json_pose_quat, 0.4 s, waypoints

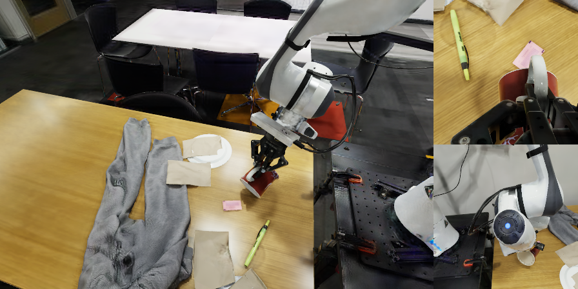R 440 -55 117, 31 47 -83, 82 -57 -1, 14. Camera 453 402 696, 17 -67 -72, -97 -25 1
{"arm": {"position": [0.440, -0.055, 0.117], "rotation": [0.140, -0.847, -0.442, -0.258], "gripper": 0.014}}

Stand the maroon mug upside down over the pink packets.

{"arm": {"position": [0.480, -0.002, 0.121], "rotation": [0.017, -0.868, -0.495, -0.027], "gripper": 0.000}}
